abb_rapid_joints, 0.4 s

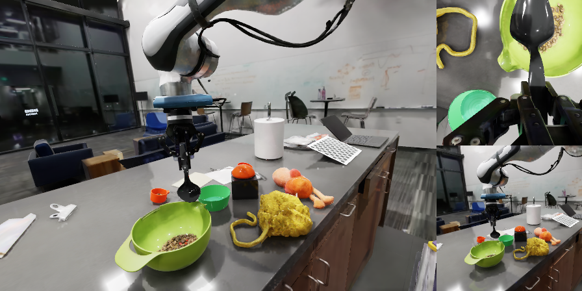R joints 2 13 10 -101 7 106 36, 562 152 197, -20 11 -97, 45 90 1, 21. Camera 106 410 382, 74 -62 -26, -66 -75 -6
MoveAbsJ [2.5,13.4,9.9,-101.2,7.0,105.7,35.8], vmax, fine, tool0;
g_MoveTo 20.7;

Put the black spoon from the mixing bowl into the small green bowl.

MoveAbsJ [-2.2,32.0,7.3,-73.6,0.3,93.5,16.0], vmax, fine, tool0;
g_MoveTo 0.0;
